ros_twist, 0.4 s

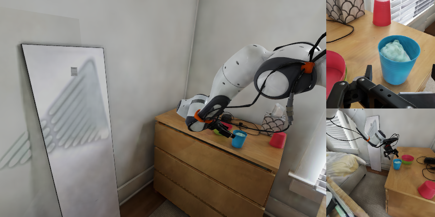R 539 -236 82, -54 -73 -42, -81 59 1, 89. Camera 164 589 516, 71 -60 -36, -62 -78 7

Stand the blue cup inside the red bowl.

twist: {linear: {x: -0.052, y: -0.064, z: -0.040}, angular: {x: 0.00, y: 0.00, z: 0.00}}
gripper: {position: 0.089}
